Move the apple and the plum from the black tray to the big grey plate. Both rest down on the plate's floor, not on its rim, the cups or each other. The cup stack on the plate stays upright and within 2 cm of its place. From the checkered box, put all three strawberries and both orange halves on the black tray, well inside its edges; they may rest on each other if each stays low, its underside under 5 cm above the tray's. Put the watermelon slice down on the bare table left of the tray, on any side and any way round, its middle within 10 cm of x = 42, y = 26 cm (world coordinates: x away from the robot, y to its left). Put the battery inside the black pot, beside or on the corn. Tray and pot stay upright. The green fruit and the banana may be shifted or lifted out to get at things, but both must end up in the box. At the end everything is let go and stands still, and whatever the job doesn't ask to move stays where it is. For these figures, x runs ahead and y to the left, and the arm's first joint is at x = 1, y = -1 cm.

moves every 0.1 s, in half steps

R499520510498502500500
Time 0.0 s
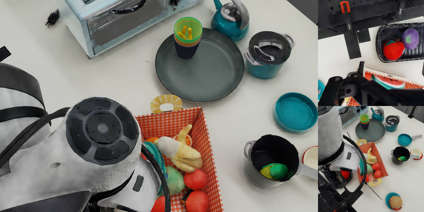C562 R469670295480598506458486590088e383560240

R498540520498504500500
R495578540490518497500
R492610556484530495500
R486638571476544494500
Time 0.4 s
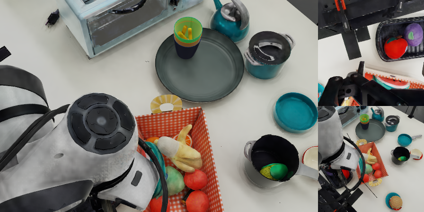C562 R469679300483598504465491593088e389558244

R486656579470550494500
R485664581470554496500
R487666581470556496500
R490650573474548498500
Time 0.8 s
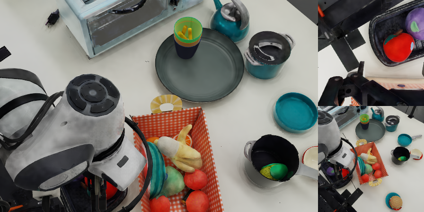C562 R467698309487599495486504599088e403555259

R497632566478540498500
R506598553484528499500
R509572541490518499500
R510542527496510500500
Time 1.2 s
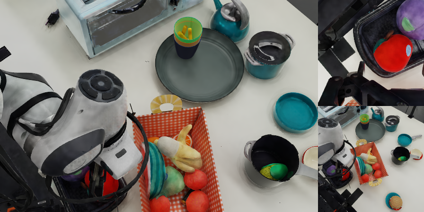C562 R465716317485598488502513599088e422559274

R509520517498506498500
R507506511
R506498506
R504496504
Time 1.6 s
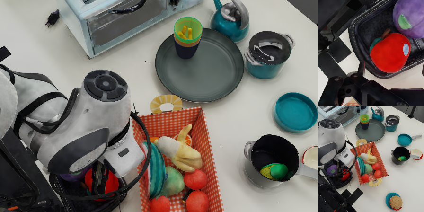C562 R466718318485598488504513599088e425560277

R504498504
R502498504
hold
hold
